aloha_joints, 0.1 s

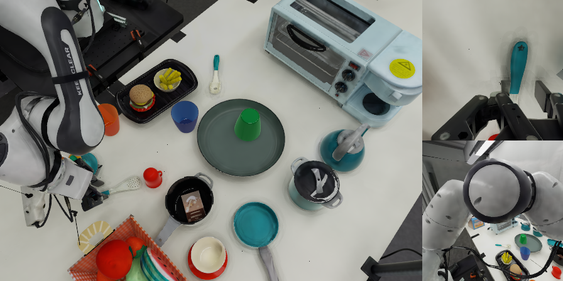R joints -24 40 -17 -104 37 133 -129, 508 -357 20, 11 24 -97, -90 43 1, 38. Camera 910 -370 857, -30 34 -89, 75 66 0
[-0.416, 0.697, -0.289, -1.814, 0.646, 2.325, -2.255, 0.43]

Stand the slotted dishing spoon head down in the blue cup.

[-0.417, 0.715, -0.287, -1.797, 0.654, 2.332, -2.261, 0.00]
